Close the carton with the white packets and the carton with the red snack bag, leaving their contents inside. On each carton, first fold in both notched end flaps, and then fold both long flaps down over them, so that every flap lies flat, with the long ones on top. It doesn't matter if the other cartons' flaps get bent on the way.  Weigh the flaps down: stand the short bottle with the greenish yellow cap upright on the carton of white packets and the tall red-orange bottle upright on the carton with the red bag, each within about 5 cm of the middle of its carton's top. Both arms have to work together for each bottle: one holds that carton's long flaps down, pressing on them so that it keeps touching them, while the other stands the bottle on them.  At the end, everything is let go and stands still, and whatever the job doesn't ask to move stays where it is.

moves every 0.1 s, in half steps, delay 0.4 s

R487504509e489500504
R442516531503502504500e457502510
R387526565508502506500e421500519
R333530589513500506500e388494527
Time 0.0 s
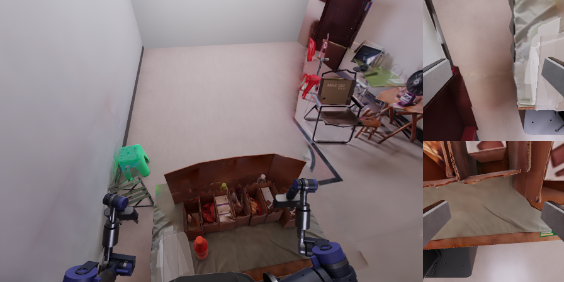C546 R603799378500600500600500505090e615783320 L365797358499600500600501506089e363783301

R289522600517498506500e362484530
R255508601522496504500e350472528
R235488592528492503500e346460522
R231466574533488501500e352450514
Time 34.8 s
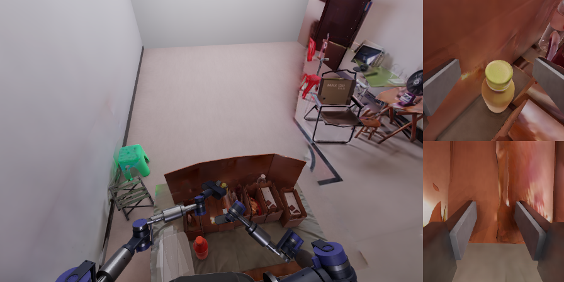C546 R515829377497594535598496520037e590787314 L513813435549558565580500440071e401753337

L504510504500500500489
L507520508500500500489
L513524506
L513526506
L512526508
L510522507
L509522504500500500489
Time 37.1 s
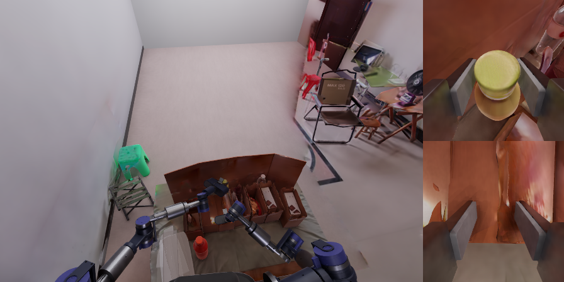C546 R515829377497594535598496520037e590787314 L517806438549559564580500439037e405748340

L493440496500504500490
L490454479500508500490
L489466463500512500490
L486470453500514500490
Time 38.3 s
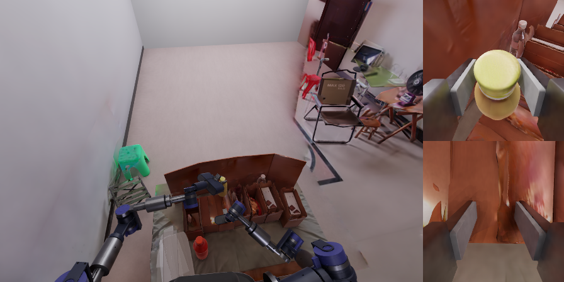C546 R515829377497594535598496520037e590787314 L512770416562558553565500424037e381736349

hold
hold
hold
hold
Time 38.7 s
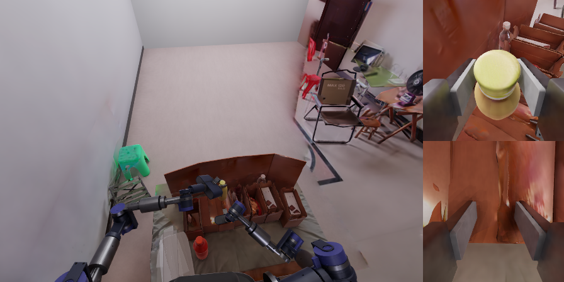C546 R515829377497594535598496520037e590787314 L512765408565558549560500420037e377734349

hold
L504528496e504518493
L512588481e510558471
L518634464e513586455
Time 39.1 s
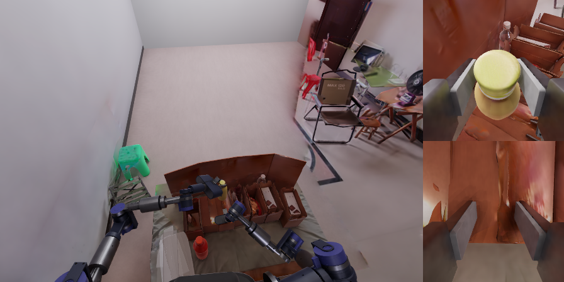C546 R515829377497594535598496520037e590787314 L512765408565558548560500420037e377735349

L514616462e512570459
L507554477e505532480
L503510495
hold
hold
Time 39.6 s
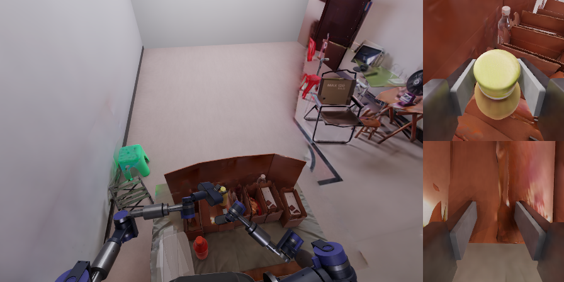C546 R515829377497594535598496520037e590787314 L513783404565559549560501420037e378745344

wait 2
L500502500
L500504500
L500506500
L500506500
L500506500
hold
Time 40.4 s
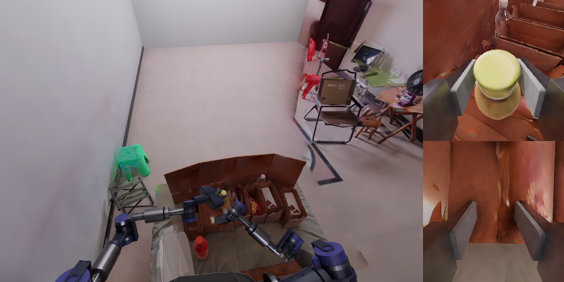C546 R515829377497594535598496520037e590787314 L514787403565559549560500420037e378748342

hold
L500504500
L500506500
L500506500
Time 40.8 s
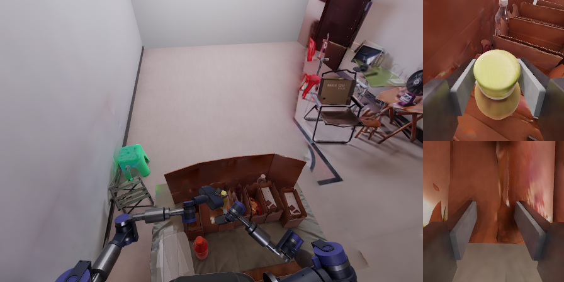C546 R515829377497594535598496520037e590787314 L514788403565559549560500420037e378749342

L500504500
hold
L500504500
L500506500
L500500500
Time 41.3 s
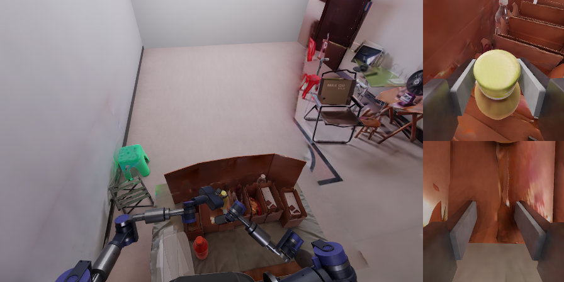C546 R515829377497594535598496520037e590787314 L514789403565559549560500420037e378749341

L500500500
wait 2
L500502500500500500534
L500500500500500500534
L500500500500500500526
hold
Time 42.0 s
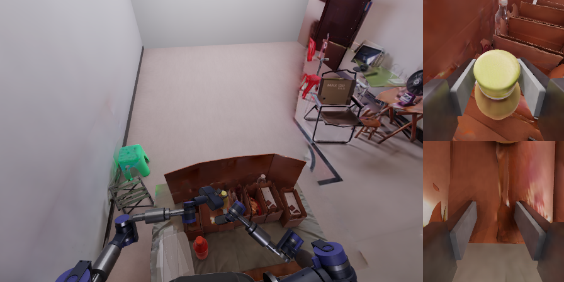C546 R515829377497594535598496520037e590787314 L514789403565558549559501420037e378749341

R513476500499500502491 L472480484494500508500
R528450498499500502491 L447458467487500516500
R535442502 L436444466486500520500
R533442501499500502500 L436446466486500520500
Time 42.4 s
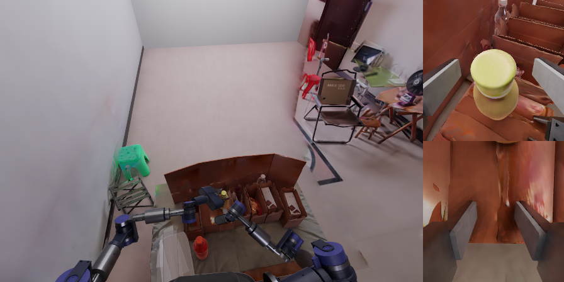C546 R515829377497594535598496520037e590787314 L514789403565558549559501420071e378748342

R533440501 L436444466486500520500
R533440501501500503500 L437444464486500520500
R533440501 L437444464486500520500
R533440501499500502500 L437444464486500520500
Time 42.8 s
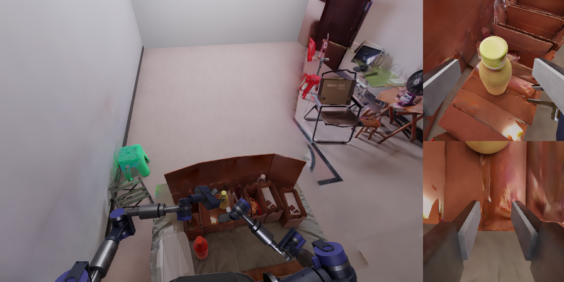C546 R520821377496594534598497519030e593787316 L505781396558569543559500419071e374739347

R519466503 L465466480493500510500
R505492503 L493488496
hold
hold
